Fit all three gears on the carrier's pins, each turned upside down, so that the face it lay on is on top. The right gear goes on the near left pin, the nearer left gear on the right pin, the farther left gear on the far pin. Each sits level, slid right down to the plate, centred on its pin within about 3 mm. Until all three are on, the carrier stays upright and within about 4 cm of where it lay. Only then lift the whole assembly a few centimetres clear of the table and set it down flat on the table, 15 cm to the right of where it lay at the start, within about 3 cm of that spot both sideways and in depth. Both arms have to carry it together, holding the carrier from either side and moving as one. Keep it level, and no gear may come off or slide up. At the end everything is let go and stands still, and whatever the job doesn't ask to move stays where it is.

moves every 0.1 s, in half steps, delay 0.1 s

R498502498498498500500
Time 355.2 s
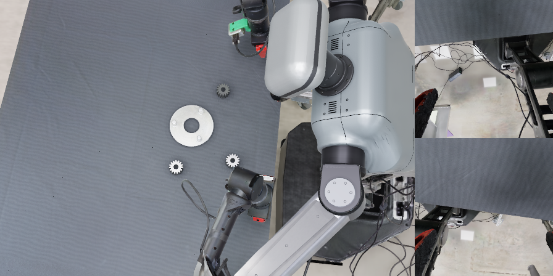C573 R539816423520598496500504600090 L540817301533594498522494597091

R491506491494492503500
R482514482489486507500
R475522473485478510500
R470528467481472512500
R465532460478466517500
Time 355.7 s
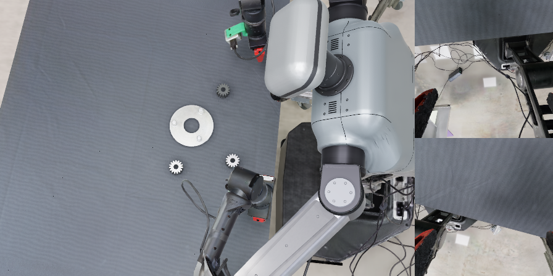C573 R535819419514599490486512598090 L540817301533594498522494597091

R461534456476462521500
R458534455477458523500
R458536455479456527500
R458536453481456528500
R462534454483454530500
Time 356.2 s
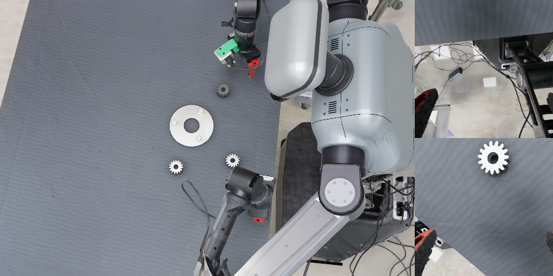C573 R523827408498596472446522582090 L540817301533594498522494597091

R465530456486456532500
R469528459487460530500
R474526465489462527500
R478522470493468525500
R483518476494474521500
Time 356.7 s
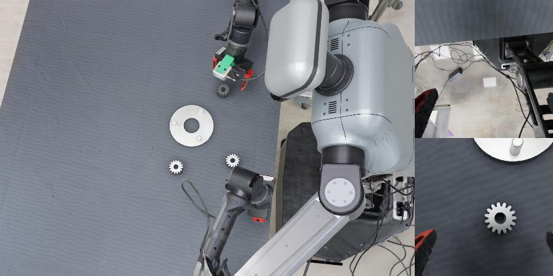C573 R513833398484589458415509552090 L540817301533594498522494597091

R489512479496480517500
R495510489499490510500
R500506496
hold
hold
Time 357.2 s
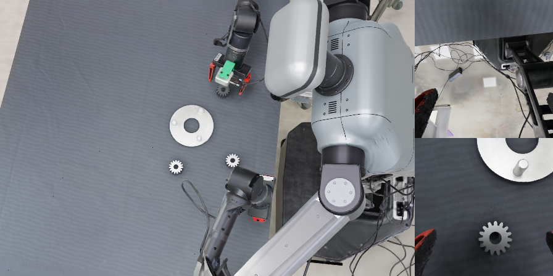C573 R511835394479587454409501542090 L540817301533594498522494597091

hold
hold
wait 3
R494530503
R489588511
R498608516
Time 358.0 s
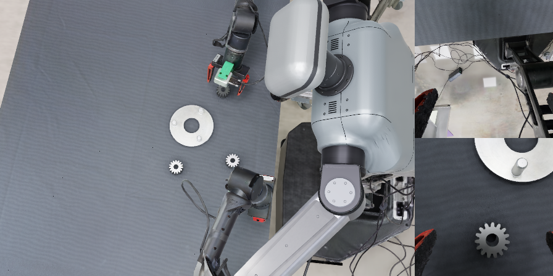C573 R509839395479586454409499541090 L540817301533594498522494597091

R511568511501502494500
R512522501
hold
hold
hold
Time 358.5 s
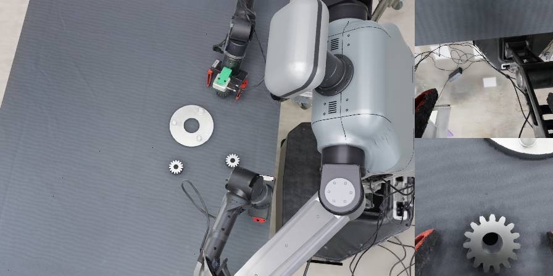C573 R510850397480587455409501542090 L540817301533594498522494597091

hold
R500498498498500500460
R500500500498500500460
R500500502500500500460
R498500502502500500471
R500500502500500500483
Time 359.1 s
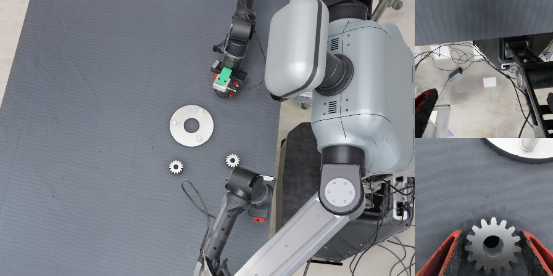C573 R510850396480586454409501542043 L540817301533594498522494597091

R502502502500500500487
R500500502500500500487
R498500500500500500487
R498476498
R498452498
R491426491498490502490
R482412486498478504490
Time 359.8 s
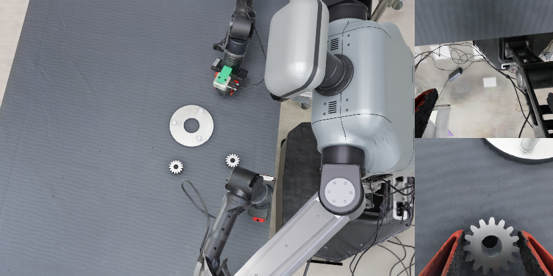C573 R511846396482587454409503541042 L540817301533594498522494597091

R474408481499468506490
R467406476499462506490
R462408468499460506490
R457410463497460506490
R458428469502470520490
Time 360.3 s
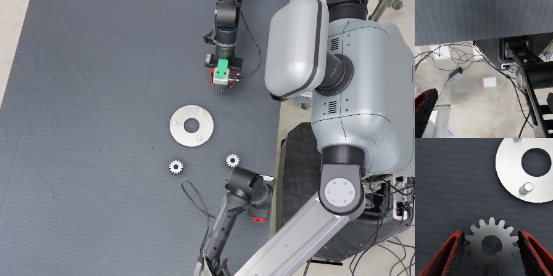C573 R507826392498587451401504511042 L540817301533594498522494597091

R465444474506476534490
R479456474508476535490
R487460473508476535490
R485460474508476537490
R485460474508474535490
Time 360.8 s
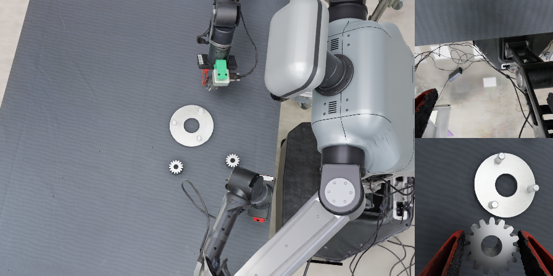C573 R500816388485589457403479490042 L540817301533594498522494597091

R485462474508476535490
R483464474508476535490
R487466473508474535490
R485466474506476536490
R487466475506476536490
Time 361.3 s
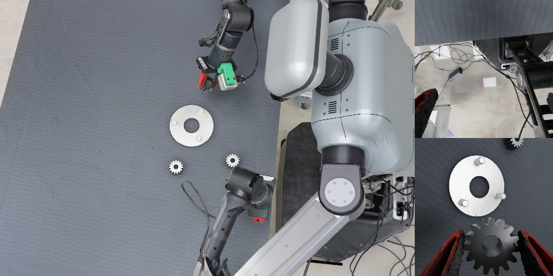C573 R496809384467585460417454469042 L540817301533594498522494597091

R487468477508476535490
R487470475508476535490
R487470475508476535490
R491474477508478533490
R491476477508478533490
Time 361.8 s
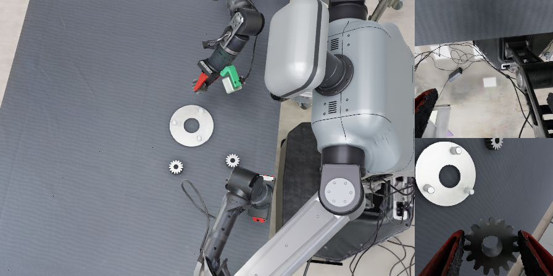C573 R491802380450577459442436450042 L540817301533594498522494597091

R493476477508476533490
R493476477506478534490
R491478479506478534490
R494480481508478531490
R494480483508478531490
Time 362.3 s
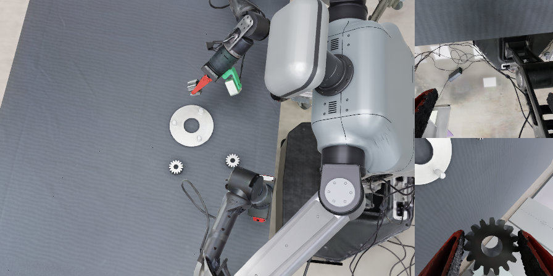C573 R488796376438564455474429435042 L540817301533594498522494597091

R494480481506478534490
R494482485506478534490
R494484487506480532490
R491484491506482532490
R491484491508480533490
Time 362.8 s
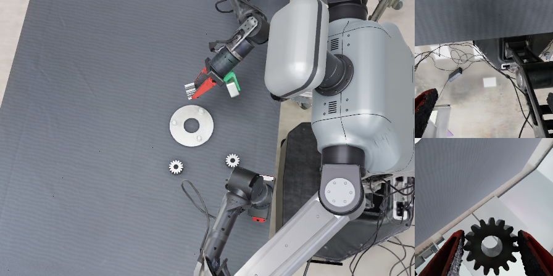C573 R486792371432548445510432427042 L540817301533594498522494597091

R489486495508480533490
R489486495508482533490
R488488497508482533490
R491486495508480533490
R490488499508482533490
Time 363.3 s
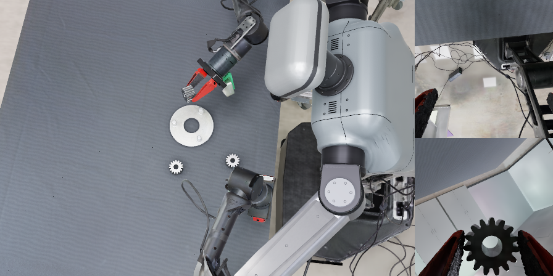C573 R484788368431533435543446428042 L540817301533594498522494597091

R490488499508482533490
R492490497508482533490
R492488497508482533490
R494490499507484527490
R492490501507488521490
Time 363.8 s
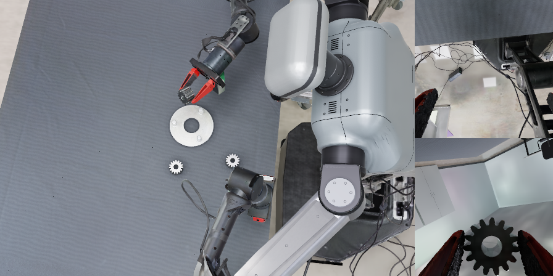C573 R482786366436519425568467434042 L540817301533594498522494597091

R494492501503494512490
R498492500
R500490500
R500490500
R500490500
R502490498
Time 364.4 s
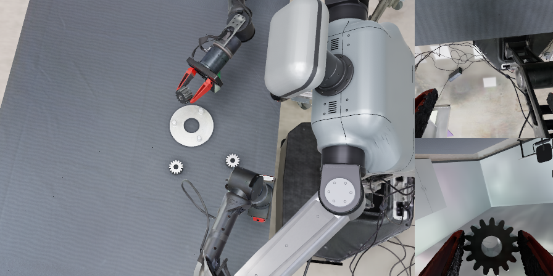C573 R481786366438517424571473436042 L540817301533594498522494597091

R500492500
R502494500
R502496498
hold
L500500504502500498500
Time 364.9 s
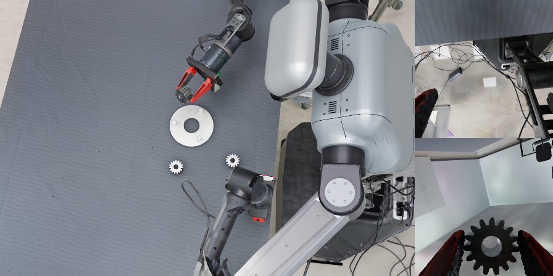C573 R481785366438516423572473436042 L540817301533594498522494597091

L498498514505502493500
L495494529511504487500
L489490544516506482500
L481484559524506479500
L470478574532504478500
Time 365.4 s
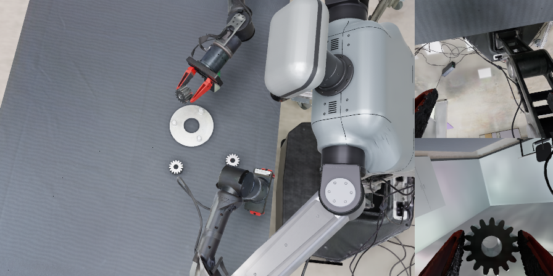C573 R481785366438516423572474436042 L539816308543590506525482595091

L458472588536500480500
L443462597542496483500
L426454605549492486500
L408446610551486492500
L390440610552482498500
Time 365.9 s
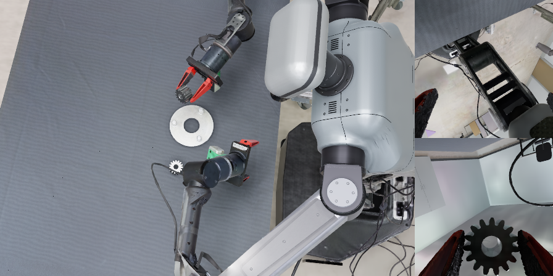C573 R481785366438516423572474436042 L527806332557573539518443580091

L377436603551478504500
L366434592550474510500
L364434578544474515500
L367436564538474518500
L377442551532474518500
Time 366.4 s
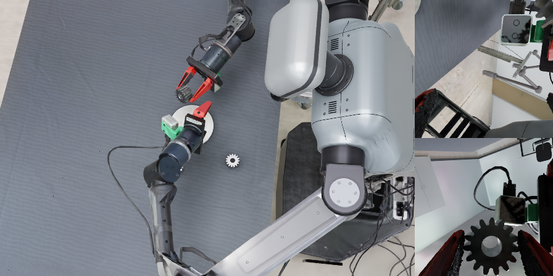C573 R481785366438516423572474436042 L495790355540550577510414551091

L396452537526476515500
L420462524518482512500
L453476514509490507500
L481488508504498504500
L496496504
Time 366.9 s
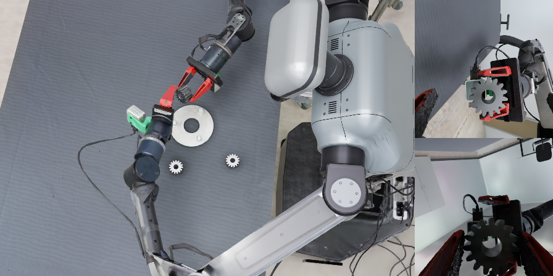C573 R481785366438516423572474436042 L474781362523539589512408537091

hold
hold
hold
L516512514
L544530535
L557534542
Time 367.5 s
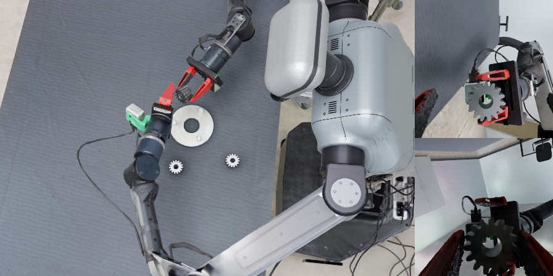C573 R481785366438516423572474436042 L475782364521539590513408537091

L541522525
L515508508
L502502502
hold
hold
L500500500500498500460
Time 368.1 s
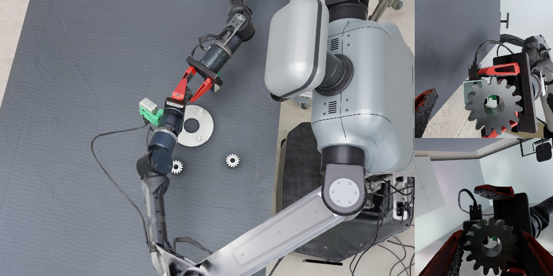C573 R481785366438516423572474436042 L481785368523538589513408536091

L500500500500500500460
L500500500500500500460
L498500500500500500469
L500500500500500500481
L500498500500500500486
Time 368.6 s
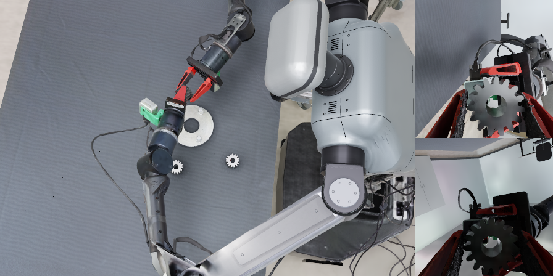C573 R481784366438516423572474436042 L482785368523539589514408536042

L500500500500500500486
L500500500500500500486
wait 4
R500500502500500500527
R500500502500500500527
R502500502500502500519
R502498502
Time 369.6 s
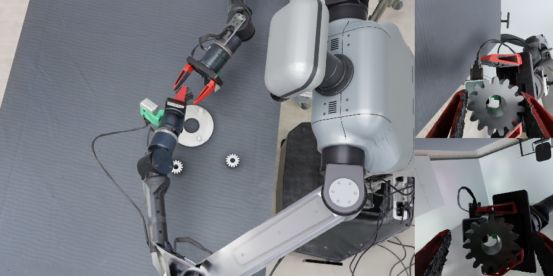C573 R481784366438516423572474436066 L482786368523539589513408537042

R514488514
R525478527
R529476537
R525476539
R513488527
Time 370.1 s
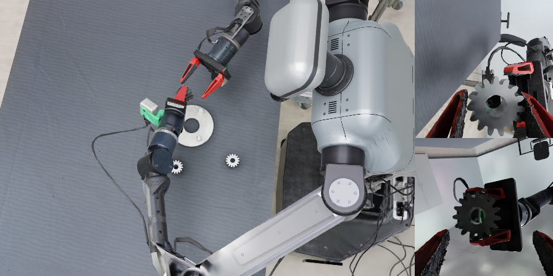C573 R487779369438515423573474437068 L482786368523539589513408537042

R502496514
R497502506
R498502504
R498502504
R498502504
hold
